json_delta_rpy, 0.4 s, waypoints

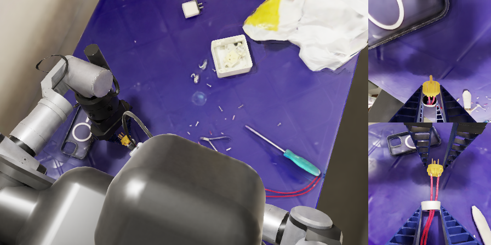R 209 144 44, 19 63 -75, 96 -27 1, 34. L 243 222 50, -19 -28 -94, 94 -33 -9, 32. Camera 52 -35 1284, 23 9 -97, 37 -93 0

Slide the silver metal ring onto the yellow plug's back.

{"right": {"position": {"x": 16.7, "y": 30.1, "z": 2.3}, "rotation": {"roll": 9.8, "pitch": 3.5, "yaw": -3.4}, "grip": 0.00}, "left": {"position": {"x": -0.3, "y": 0.1, "z": 0.0}, "rotation": {"roll": 0.0, "pitch": 0.0, "yaw": -0.1}, "grip": 0.00}}
